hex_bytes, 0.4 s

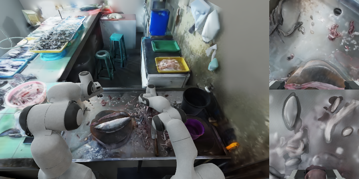R 169 1108 814, 1 100 0, 95 -1 -31, 23. L -355 842 673, 0 100 -1, 80 1 60, 75. Camera 1129, 1 73 68, 100 -1 0

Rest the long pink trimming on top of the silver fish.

6E97633768097FB912AAD800800800800800800063
